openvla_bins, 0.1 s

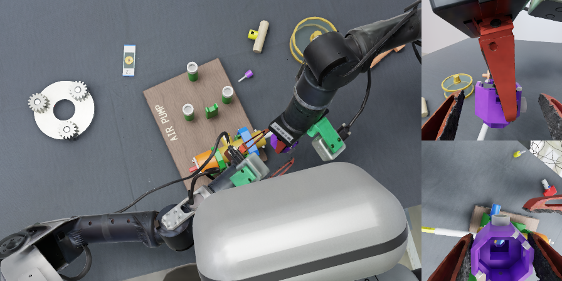R 140 -3 862, -14 51 85, -71 55 -45, 43. L 121 14 853, 77 -61 19, 63 78 -7, 62. Camera 1037, 0 -17 -98

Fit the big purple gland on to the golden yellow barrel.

128 128 128 128 128 128 0 129 127 128 128 128 128 175
